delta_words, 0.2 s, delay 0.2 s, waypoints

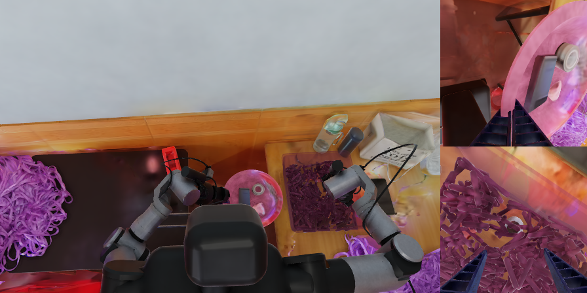R 460 1249 371, 26 94 21, 62 1 -78, 77. L 30 1249 329, 56 83 8, 82 -56 11, 4. Camera 1331, 0 91 42, 100 0 0

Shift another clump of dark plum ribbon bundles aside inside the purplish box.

R right 10 down 34 away 6 ccw 1 open 1 L down 1 tipaway 0 close 4
